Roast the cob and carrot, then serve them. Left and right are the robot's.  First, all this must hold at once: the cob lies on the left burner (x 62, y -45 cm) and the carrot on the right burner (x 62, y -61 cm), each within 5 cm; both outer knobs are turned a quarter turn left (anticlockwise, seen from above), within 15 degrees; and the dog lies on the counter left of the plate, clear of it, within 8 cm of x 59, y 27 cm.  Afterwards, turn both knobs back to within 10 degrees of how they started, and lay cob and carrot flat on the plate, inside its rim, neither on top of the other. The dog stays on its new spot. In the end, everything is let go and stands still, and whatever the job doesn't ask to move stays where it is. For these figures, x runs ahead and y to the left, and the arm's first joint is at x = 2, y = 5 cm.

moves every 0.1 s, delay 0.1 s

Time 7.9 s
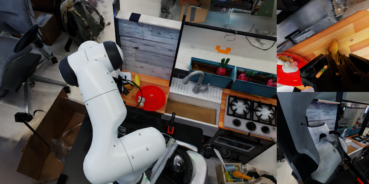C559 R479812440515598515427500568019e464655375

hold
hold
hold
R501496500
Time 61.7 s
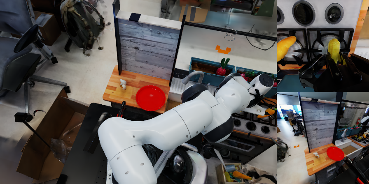C559 R652803412505599516404501528025e563684342

R499498499500500500526
R499498499500500500526
R499498499500499500518
R499496499500499500509
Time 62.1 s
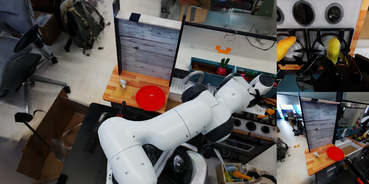C559 R652803412505599516404501528046e563684342

R499493499
R499487499
R499480499
R498472498
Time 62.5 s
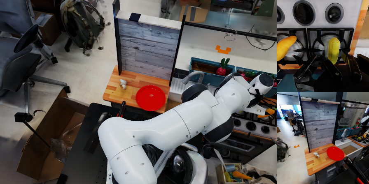C559 R653802412506598516404501528052e563682342

R498467497
R499466493501502501500
R501467489501505501500
R508476480504512500500
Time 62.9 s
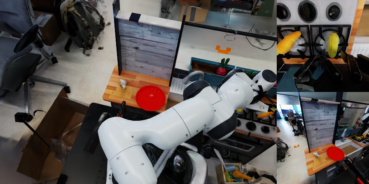C559 R654795412506598516404501528052e564677342

R514483473506518499500
R523494463509527497500
R529501456511533496500
R534505452512537494500
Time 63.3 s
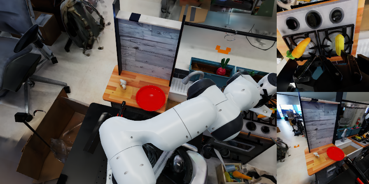C559 R662791403514597520414502551052e566671338

R535506452512539493500
R536505453512540491500
R537506456511540490500
R534507461509537490500
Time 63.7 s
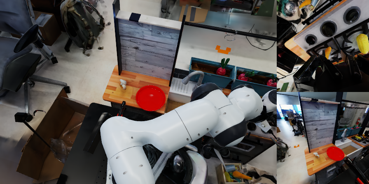C559 R673793389529593522437501578052e567672334

R532509466508534490500
R524508478506526491500
R519506488504518492500
R513504497503510494500
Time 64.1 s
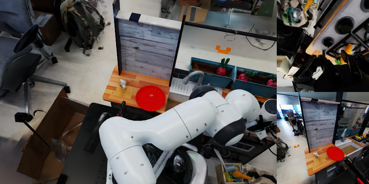C559 R682795377542589515467500594052e567675336

R508503502503505496500
R506502504502503497500
R505502503502501498500
R504502503
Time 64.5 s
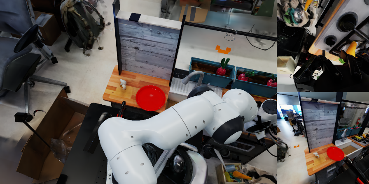C559 R683795376545588513473500596052e566677337

R502503503
R502504503
R501503503
R501502502
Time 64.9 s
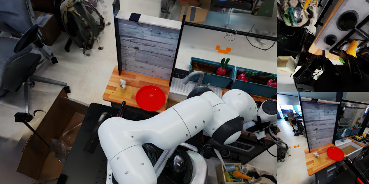C559 R684796376546588513474499596052e566678337

hold
hold
hold
hold
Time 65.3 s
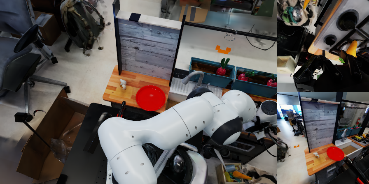C559 R684796377547587514473499596052e566679337

hold
hold
hold
hold
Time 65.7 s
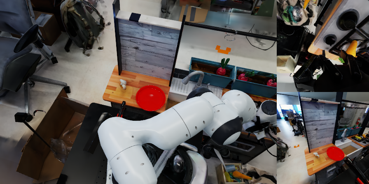C559 R684796377547587514473499596052e566679337

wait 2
R499502499
R499505498
R500512497500501500500
R500518497
R501516498
R503516499
R505514499
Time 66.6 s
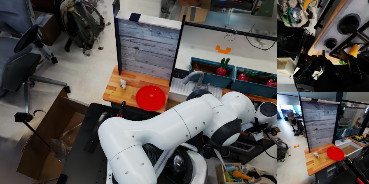C559 R683800376546588514473499596052e566682337

R506513500
R505512500
R505512500
R504512500
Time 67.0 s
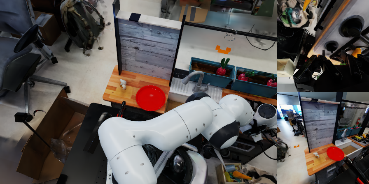C559 R684804376547587514473499596052e565686336

R504511500
R504509500
R503507500
R503504500
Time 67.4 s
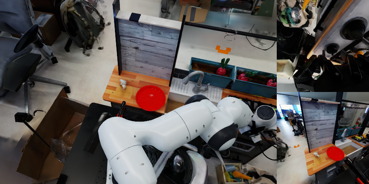C559 R684806376547587515472499596052e565689335

R503503499
R502502499
R502502499
R501502499
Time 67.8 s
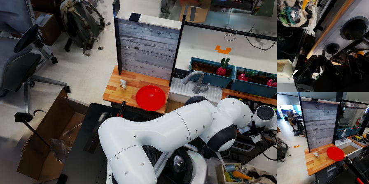C559 R684806376548587515472499596052e565691335

R501502499
hold
hold
hold
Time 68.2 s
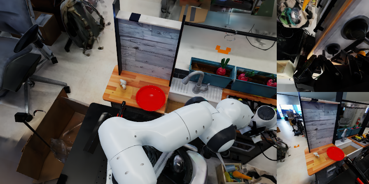C559 R685807376547587514474499597052e565692335

hold
hold
hold
hold
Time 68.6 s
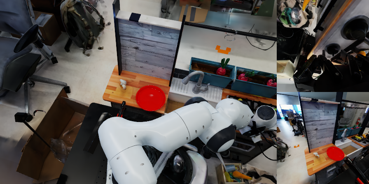C559 R685807376547587514474499596052e565692335

hold
hold
hold
R500500499500500500460
R500500499500500500460
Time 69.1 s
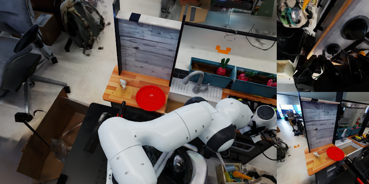C559 R685807376547587514474499596050e564692335

R500500499500500500460
R500500499500500500461
R500500500500500500465
R500500500500500500465
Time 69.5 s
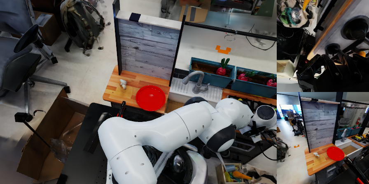C559 R685807376547587514474499596035e565692335

R500500500500500500465
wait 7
R500501500500498500490
R500501500500497500490
R499501501499492500490
R499502501498487500490
R499502501499483500490
R499502501499481500490
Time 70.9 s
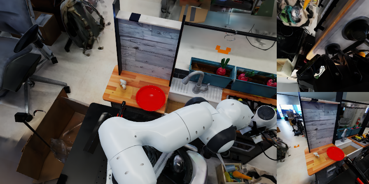C559 R685807376547587516466501594035e565692334

R499502501499484500490
R499502501499487499490
R499502500500491499490
R499502500500494500490
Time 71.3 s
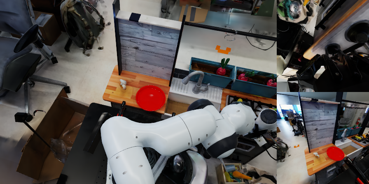C559 R685807376545587520456502590035e567692331

R499502500500495500490
R499502500500496500490
R499502500500497500490
hold
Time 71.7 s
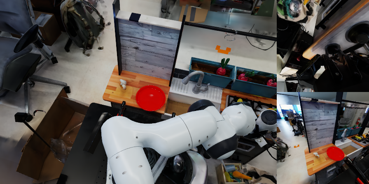C559 R685807376544587521453502588035e567692330

hold
hold
hold
hold
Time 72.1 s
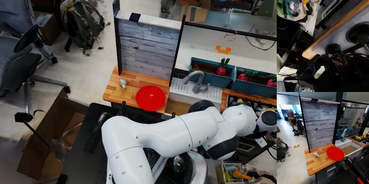C559 R685807376544587522452502588035e567692329

hold
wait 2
R500500500500500500516
R500499500500500500516
R500500500500500500516
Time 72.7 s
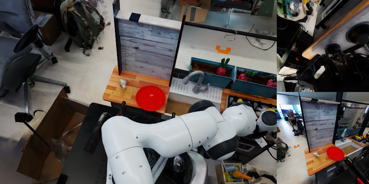C559 R684807376544587522452502588042e567692329

R501498501500500500509
R503493501
R504490502
R504484502
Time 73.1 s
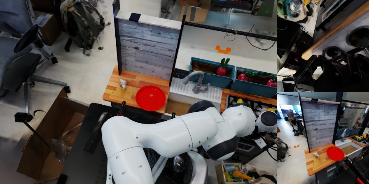C559 R684809376543588521451503587051e567692329

R504479502
R503472502
R502466501
R500465501
R498466500
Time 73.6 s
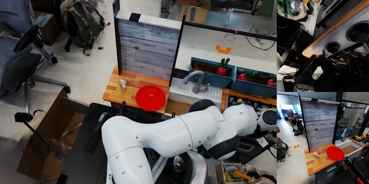C559 R685805376544587522451503587051e568690329

R496471499501502500500
R495476498
R494481498
R495485498
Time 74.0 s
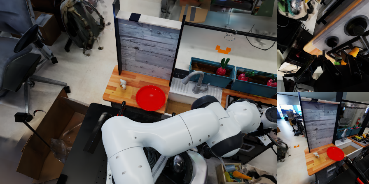C559 R685800376543587522451503587051e569684330

R496486499
R497487499
R498486499
R497489499
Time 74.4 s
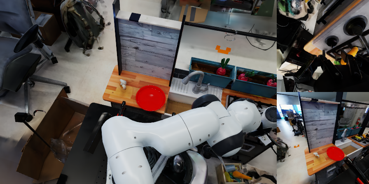C559 R686797377545587522451503587051e569681330

R494495498
R492502497501502502500
R493506497
R495507498
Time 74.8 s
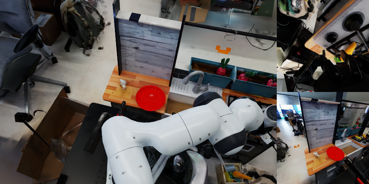C559 R685795376544587522452502588051e569678330

R498505499
R501502501
R503500501
R503499502
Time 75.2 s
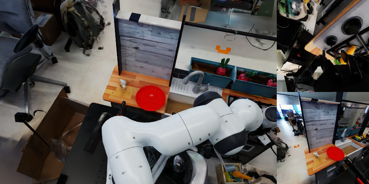C559 R684796376544587522453502588051e569677330

R503499502
R503499501
R503500501
R503500501
R502500501
R502501501
R501502500
R500503500
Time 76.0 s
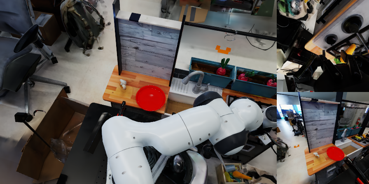C559 R684796376545587522453502588051e569677330

R500503500
R500503500
R493503502498500503500
R487503504497499505500
R469503509494499511500
R453501512491500516500
R434498515487500522500
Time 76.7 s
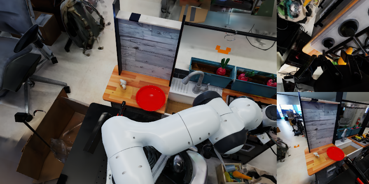C559 R680798378539590521451500587051e568677331

R419493515484500527500
R418490511483501527500
R422488506483501525500
R440489497486501519500
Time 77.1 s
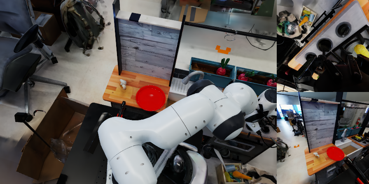C559 R657800389511599509450498586051e565670340

R455491491489502513500
R473492486492502507500
R485493484494502504500
R491492484495501502500
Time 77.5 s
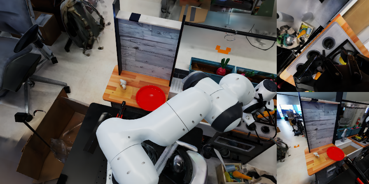C559 R647800390501600503450498587051e562666343

R493492485496501501500
R493491487496501501500
R493491488496501501500
R493492490496501501500
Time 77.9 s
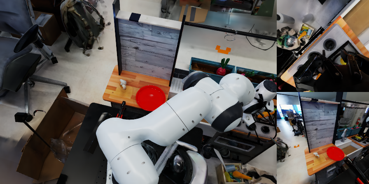C559 R647799388500600502451498587051e562665343

R494494492497500501500
R495498495
R497501497
R499503498
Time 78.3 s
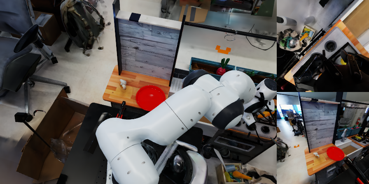C559 R646797387499600500451500587051e562662344

R501503500
R502502501
R503501502
R503501502
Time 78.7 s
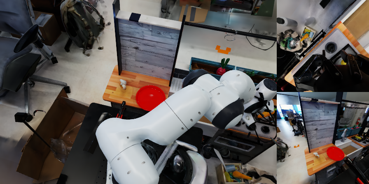C559 R645797386499600499451500587051e562662344

R503501502
R503501502
R503501502
R503501502
R502502502
R502502501
R502502501
R501502501
R501506501
R501509501
R501516502
R501520503
R501518503
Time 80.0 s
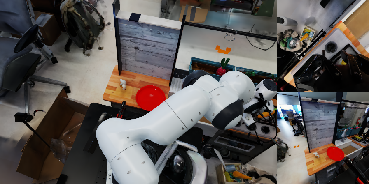C559 R645799386499600499451500587051e562663344

R501518503
R502516504
R503514504
R503513504
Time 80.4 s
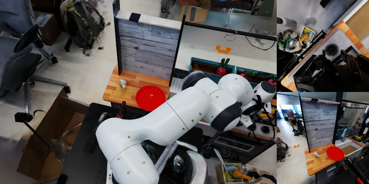C559 R645804386499600498451501587051e562668344

R503509504
R502509504
R502509503
R502510503
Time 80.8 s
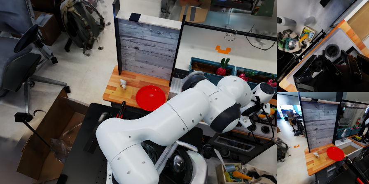C559 R645806386499600498451501587051e562671344

R502509503
R502508503
R502505503
R502503502
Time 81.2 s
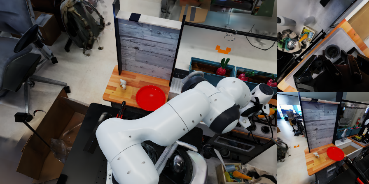C559 R645808387499600498451501587051e562672344

R502502502
R501502502
R501502502
R501502501
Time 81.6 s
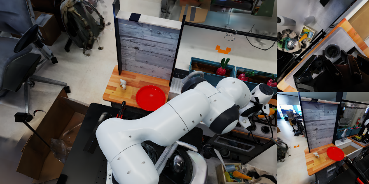C559 R645808387499600499451501587051e562673344

hold
hold
hold
hold
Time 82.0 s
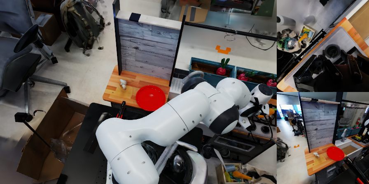C559 R646809387500600499451501587051e562673344

hold
hold
hold
hold
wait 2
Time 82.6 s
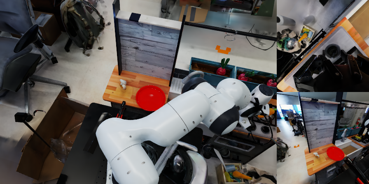C559 R646809387499600499451500587051e563673344

hold
R499500500500500499460
R499500500500500499460
R499500500500500500460
R498500499500500500462
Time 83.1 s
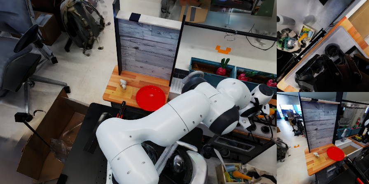C559 R646809387500600500451500587037e563673344

R498500499500500500464
R498500499500500500464
R498500499500500500464
R498500499
R498500499
R498500499
R498500499
R498500499
R498500499
R497500499500496500490
R497500499500491500490
R497500499500478500490
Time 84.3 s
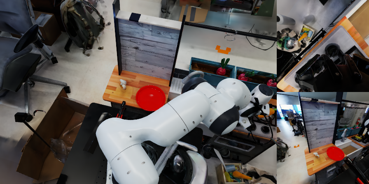C559 R646809387500600500450500587036e563673343

R497499498500467500490
R497499498501455500490
R498499498501447500490
R498499497501442500490
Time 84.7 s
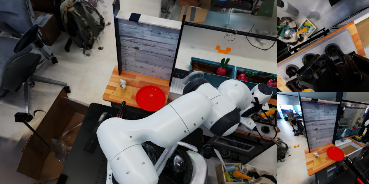C559 R646809388501600499420501560036e564673342

R499499497501440500490
R499499497501439500490
R500499497501439500490
R501499497501444500490
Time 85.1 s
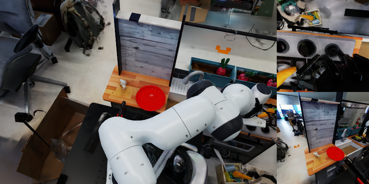C559 R645809388500600499400500502036e566673338

R502499497502449500490
R502500497502460500490
R503500498502470500490
R503500498501482500490
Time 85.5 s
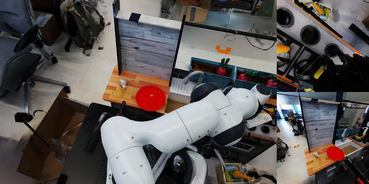C559 R645809387500600500409500459036e567672335

R504500498501490500490
R504500498501494499490
R504500498501496499490
R504500498
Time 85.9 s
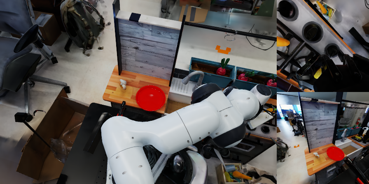C559 R645809387500600500412500453036e568672334

R504500498
R504500498
R504500498
R504500498
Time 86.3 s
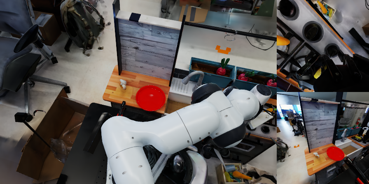C559 R645809387500600500413500451036e568672334

R504500498
R504500498
R504500498
R504500498
R502500499500500499514
